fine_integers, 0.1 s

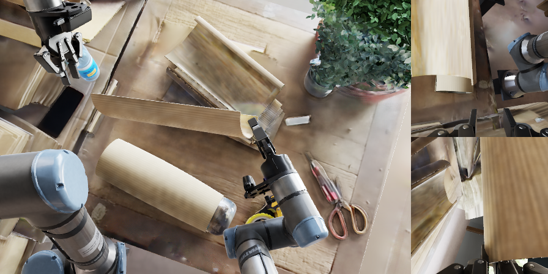R 538 -82 311, 73 64 -23, 3 30 95, 9. L 474 373 402, -57 -33 -75, -82 13 56, 33. Camera 242 -54 1254, 23 8 -97, 33 -94 0
53775,-8206,31069,6552,19589,14209,852,47391,37253,40237,16973,-17472,-2273,3302

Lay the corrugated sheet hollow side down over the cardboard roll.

44386,-9079,26615,11533,21515,13492,10,46910,38382,41692,16960,-17460,-2280,3309
